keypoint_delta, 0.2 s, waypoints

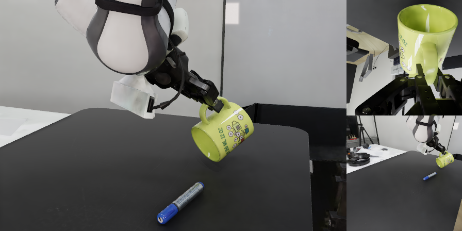R 79 181 674, 67 63 39, -52 2 85, 18. Camera 316, 0 29 96, 100 0 0

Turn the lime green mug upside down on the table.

R485504504512464530531463499
